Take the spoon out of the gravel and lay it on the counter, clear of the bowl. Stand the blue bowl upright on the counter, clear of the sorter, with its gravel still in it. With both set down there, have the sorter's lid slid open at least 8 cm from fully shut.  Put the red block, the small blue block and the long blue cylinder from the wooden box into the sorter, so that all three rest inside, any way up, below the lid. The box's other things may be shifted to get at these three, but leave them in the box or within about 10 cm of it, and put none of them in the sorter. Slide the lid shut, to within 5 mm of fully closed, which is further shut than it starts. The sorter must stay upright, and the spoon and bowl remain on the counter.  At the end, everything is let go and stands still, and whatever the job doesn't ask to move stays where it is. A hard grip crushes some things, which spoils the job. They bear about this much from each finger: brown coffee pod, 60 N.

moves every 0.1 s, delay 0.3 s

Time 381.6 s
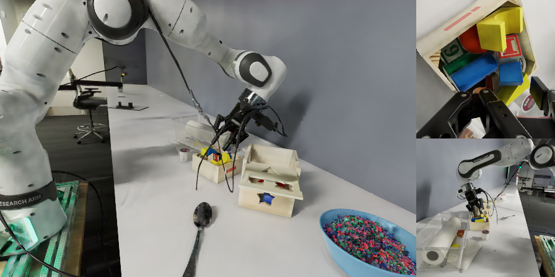C518 R512569429446584493419446478048e443475393

R492508499
R493505500
R495503500
R497501501
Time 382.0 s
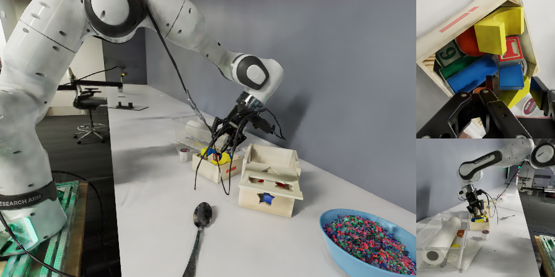C518 R510571429446584493418446478048e442474392

R498500501
R498499501
hold
hold
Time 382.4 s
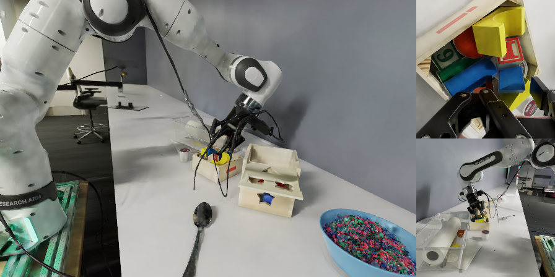C518 R509572428446584493418446478048e441473392

hold
hold
hold
hold
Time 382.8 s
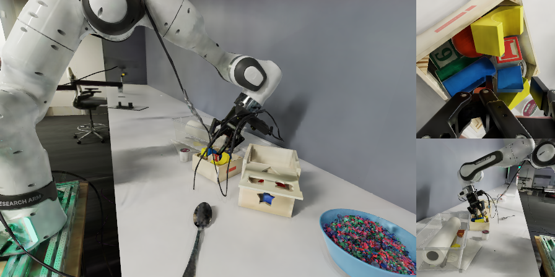C518 R508572428447584493419446478048e441473392

hold
R501500500500499500460
R501500500500499500460
R501500500500500500460
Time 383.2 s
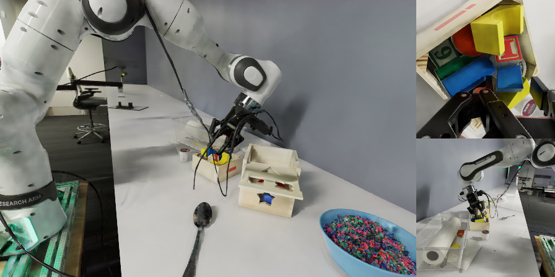C518 R508572429446584493419446477048e441473392

R501500499500500500466
R501500499500500500470
R501500499500500500470
R501500499500500500470
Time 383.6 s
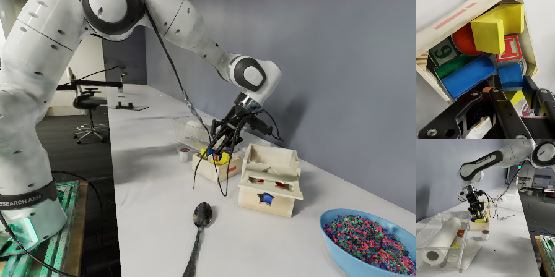C518 R508572429446584493419446477030e441473392

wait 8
R501487500
R501474500
R505452495501499498490
R508434491502499496490
R516427481503498493490
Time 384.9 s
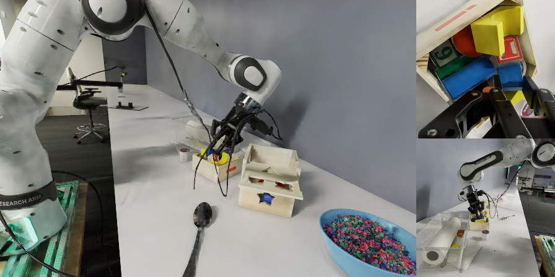C518 R509571428447584493419447477030e440472392

R523426473504497490490
R527445467504497490490
R529463465504497491490
R529479464504498492490
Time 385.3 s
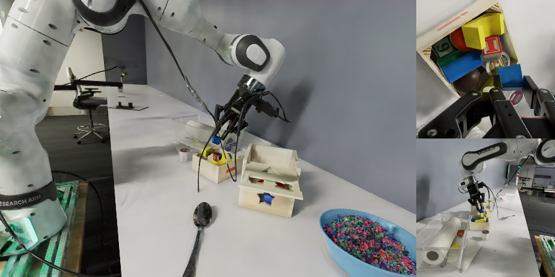C518 R513555426452588494416453474030e437468389

R523491474502498494490
R526496475502498493490
R529497475503498492490
R533496471504497491490
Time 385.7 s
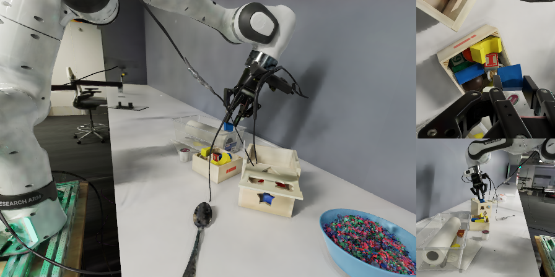C518 R521542415462593497412463470030e433464384

R526496476503498493490
R527495473503498493490
R529495473503498492490
R533495470503498491490
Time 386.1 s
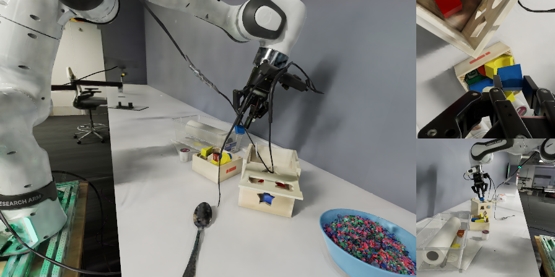C518 R529542407470595499410471467030e434464382

R527495475503498492490
R527502474503498492490
R528509474503498492490
R529514474504498492490
